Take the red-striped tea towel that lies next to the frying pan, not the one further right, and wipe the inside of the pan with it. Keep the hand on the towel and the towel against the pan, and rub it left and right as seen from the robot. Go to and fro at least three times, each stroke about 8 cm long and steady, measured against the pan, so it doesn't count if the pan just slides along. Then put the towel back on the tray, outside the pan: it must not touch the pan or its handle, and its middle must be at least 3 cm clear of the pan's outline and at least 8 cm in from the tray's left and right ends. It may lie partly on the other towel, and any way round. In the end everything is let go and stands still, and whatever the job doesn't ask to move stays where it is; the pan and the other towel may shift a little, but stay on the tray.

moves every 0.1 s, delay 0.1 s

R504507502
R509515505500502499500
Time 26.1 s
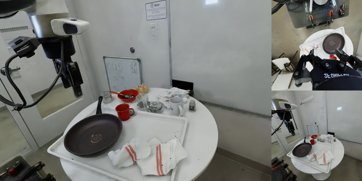C527 R445551354493600502434494575088e362453278

R516527509
R522536512499503499500
R524538512499503499500
R526540512499504499500
R527541512499505499500
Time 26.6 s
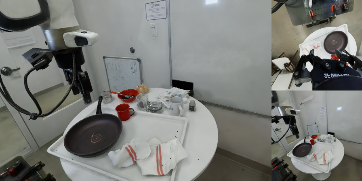C527 R450560357495600502435495576088e368451284

R527541512499505499500
R527542513499505499500
R527542514499505499500
R527541515499505499500
R527542515500505499500
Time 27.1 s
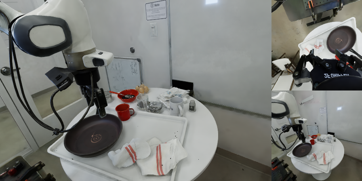C527 R457576361497600501437497578088e380450296

R527543515500505499500
R526543514500505499500
R525544514500505499500
R524546513500505499500
R523546513500504499500
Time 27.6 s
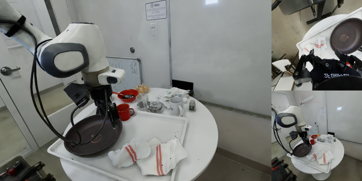C527 R464592364499600500441499580088e392453309

R520547512500504499500
R518545512
R516541511
R513534511
R511528510
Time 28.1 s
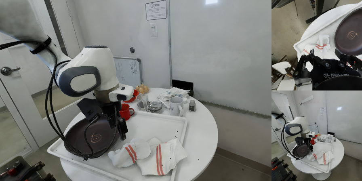C527 R469610366499600499444500583088e404459321

R510522509
R509518508
R508514507
R507512506
R507511506
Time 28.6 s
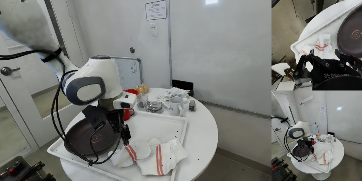C527 R469617367499600499444501583088e409463327

R507510505
R507510505
R507508505
R507505505
R507503505
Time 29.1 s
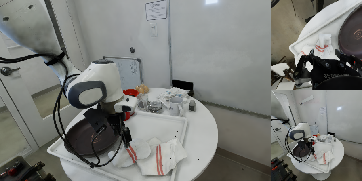C527 R470620367499600499444501583088e411465328

R506501505
R506501505
R505501503
R503501502
hold
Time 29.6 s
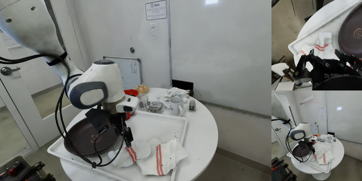C527 R471620368500600500444500583088e412466329

hold
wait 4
R501508501
R502517502
R503531502499501500500
R503542502
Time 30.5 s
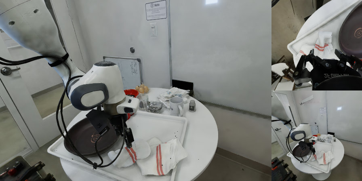C527 R471622369500600501444499583088e413467330

R503547502
R503547502
R504539502
R504530502
R504518502500500500460
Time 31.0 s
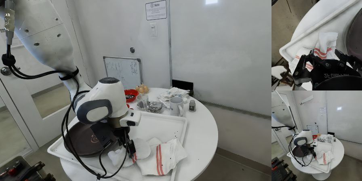C527 R471637369500600499445500583088e421476336

R503509502501500500460
R503503502501500500460
R502502500500500500460
R499504498499500500460
R496507497499500501460
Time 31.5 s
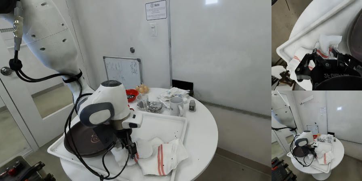C527 R473638370501600501445500583059e423479337

R495510496499500501460
R494511495498500502460
R494504495498500502460
R494497495498500502460
R494483495
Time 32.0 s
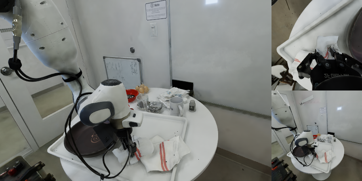C527 R474638371501600501445500583053e422478337

R494469495
R493453495
R493440494
R491437492
R488440490
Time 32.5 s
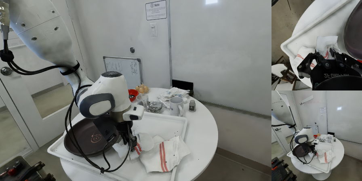C527 R475629372500600502445499583052e419473334

R487457488
R487473488497500501490
R487486488497500501490
R488492488496501501490
R490494489496501501490
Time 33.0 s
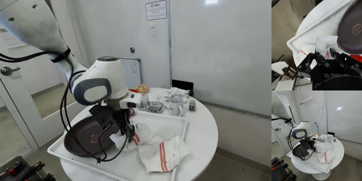C527 R474618372500600503444498583052e412466329

R491493490497501501490
R493492493
R495492495
R497494497
R499497499
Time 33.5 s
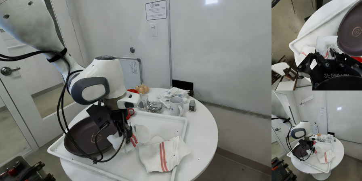C527 R472616369499600500445500583052e410464328

hold
R501502500
R501503501
R501503501
R501503501
R501503501
R501503501
R501503501
R501503501
R493502507
R485502513
R474501521
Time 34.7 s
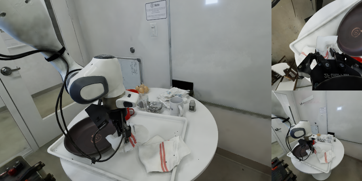C527 R471616370499600500445500583052e409464328

R466501526
R462500528
R460498529
R461496529
R461495528
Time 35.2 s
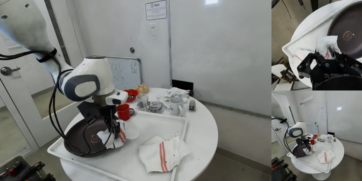C527 R458618379498600498445500583051e405464331

R472494520502500498490
R472493520502500498490
R470493521502500498490
R465493525502500498490
R472493520503500498490
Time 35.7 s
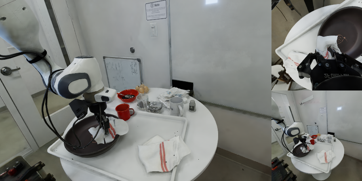C527 R446618388498600497444501583051e401463334

R470493521503500498490
R469494522503501498490
R465494525502501498490
R472494520
R472501521
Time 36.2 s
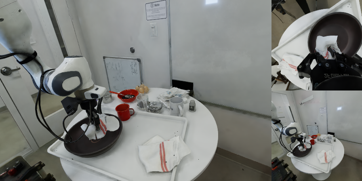C527 R434618396499600497444502583051e396463337

R473509522
R471516524
R477528521
R485535518
R493537515
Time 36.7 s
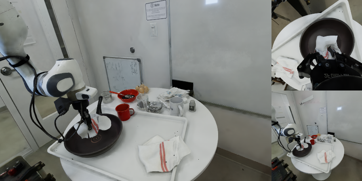C527 R423622402499600498444502583051e393465341

R498535513
R500529513
R500523512
R500518512503501500490
R500515511503501500490
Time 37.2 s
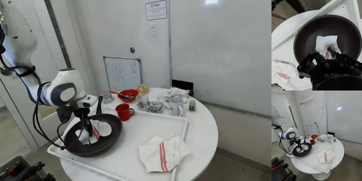C527 R421632403500600497444503583051e395472349

R501513510503501500490
R501512510503501500490
R501512509503501501490
R501511509503501501490
R501509509503501501490
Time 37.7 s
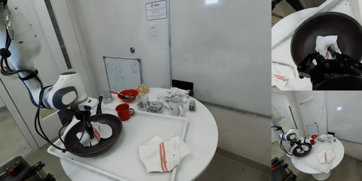C527 R421636404500600497444503583051e396475352

R501508509503501501490
R501508509
R500508508
R500508508
R500508508
R500508506
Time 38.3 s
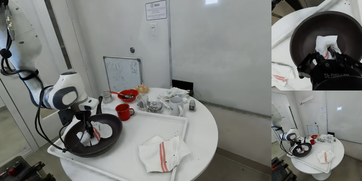C527 R421636404500600498444501583051e396475352

R500508504
R500508503
R500508503
R500508503
R500508503
R500508503
R500508503
R500508503
R500508502
R500508502
R500508502
R495508506
R490508510
R480508517
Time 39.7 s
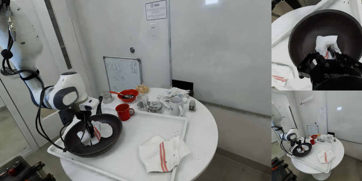C527 R421636406500600500444500583051e397476353

R471508523
R469507523
R470507520
R487506506
R503505493
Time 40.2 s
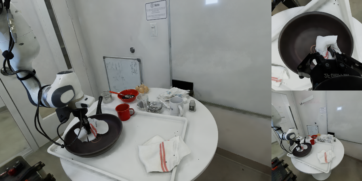C527 R413636414500600502444499583051e394477354

R520505480
R532504471
R531504470
R535505464
R534505460
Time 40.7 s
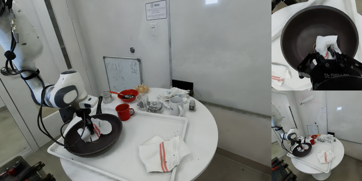C527 R422636411500600502445499584051e397477353

R526505464
R523505464
R520505465
R505506476
R491506486
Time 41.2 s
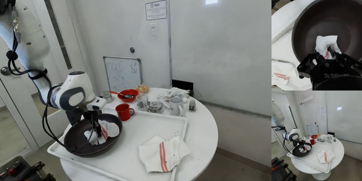C527 R432636404500600502446499584051e402476351

R474507498
R462507507
R461508508
R456508513
R455508516
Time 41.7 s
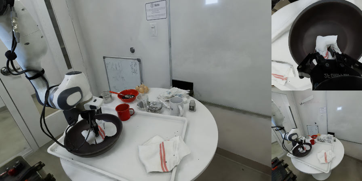C527 R426636407500600502444498583051e400476352

R465508512
R469508511
R474507510497501500490
R489506500497501500490
R503505490497501500490
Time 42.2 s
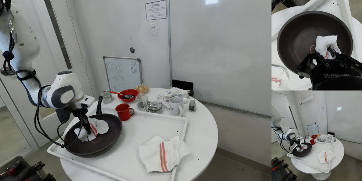C527 R414636414500600503444498583051e394477355

R520505478497501500490
R533504470497501500490
R533504469497501500490
R537504462497500500490
R538504458497500501490
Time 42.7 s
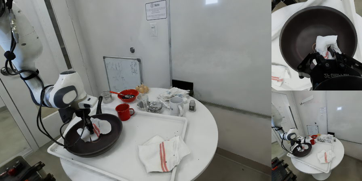C527 R421636411500600503445498584051e397477353

R530504461497499501490
R526505462497499501490
R521505465497499501490
R504506476497498501490
R490506486497498501490
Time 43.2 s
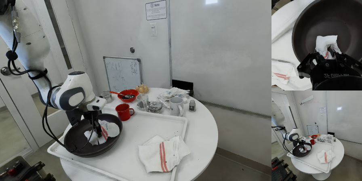C527 R432636404500600502446499584051e402476351

R474507498498498501490
R462507507
R461508508
R456508513
R455508516
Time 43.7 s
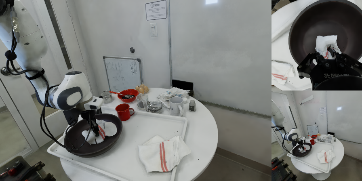C527 R426636407500600502444498583051e400476352

R464508512
R468508512
R472507511497501500490
R488506500497501500490
R503505490497501500490
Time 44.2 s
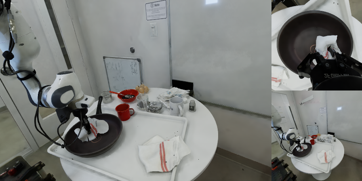C527 R413636414500600503443498582051e394477355

R520505478496502501490
R533504469496502501490
R533504469496501501490
R536504462496500501490
R536504458496499501490
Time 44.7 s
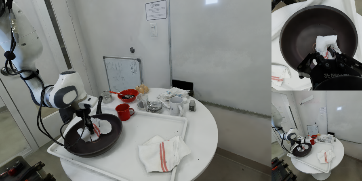C527 R420636412501600503445498584051e396477354

R527504461496499501490
R524505462497499501490
R521505464497499501490
R506506474497499501490
R492506485497498501490
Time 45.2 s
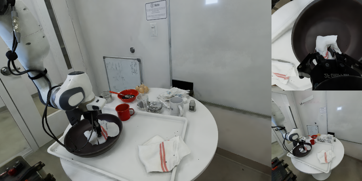C527 R431636405501600502446499584051e402476351

R474507497498498501490
R462507506498498501490
R462508507
R456508512
R454508515
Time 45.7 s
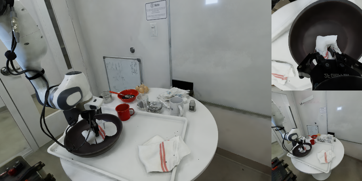C527 R426636407500600502444499583051e399476352

R463508512
R468508511497501501490
R472507511497501501490
R489506500497501500490
R503505490496501500490
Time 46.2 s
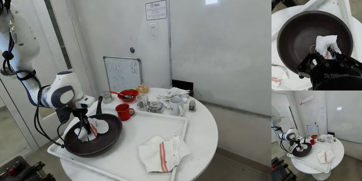C527 R414636414500600503443498582051e394477355

R520505478496501501490
R532504470496502501490
R532504469496501501490
R536504462496500501490
R536504458496500501490
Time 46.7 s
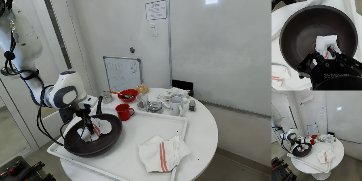C527 R420636412501600503445498583051e396477354

R528504461496499501490
R524505462497499501490
R521505463497499501490
R513501469497499501490
R506497474497498501490
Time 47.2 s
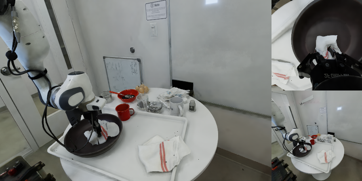C527 R432636404501600502446499584051e402476351

R500483478497498501490
R498470481498498501490
R497455483498498501490
R498441486
R498439487
